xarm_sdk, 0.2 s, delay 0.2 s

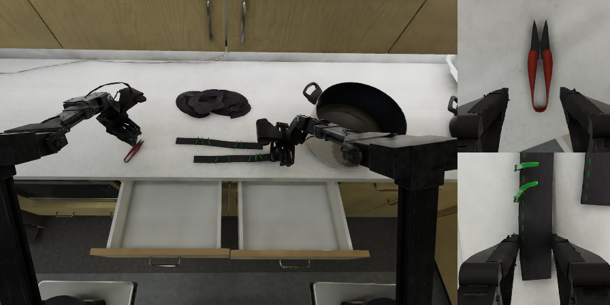R 471 -169 31, 1 25 -97, 100 1 1, 27. L 508 346 62, -1 0 -100, -46 -89 0, 43. Camera 97 -4 766, 46 -1 -89, 1 -100 1
right.set_servo_cartesian([471.4, -168.7, 31.1, 179.2, -14.5, 90.5])
right.set_gripper_position(305)
left.set_servo_cartesian([508.4, 345.5, 61.9, 179.8, 0.3, -27.5])
left.set_gripper_position(489)

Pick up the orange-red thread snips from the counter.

right.set_servo_cartesian([466.5, -163.4, 19.2, 180.7, -14.0, 90.0])
right.set_gripper_position(165)
left.set_servo_cartesian([506.2, 341.9, 60.2, 179.7, 0.5, -27.6])
left.set_gripper_position(494)
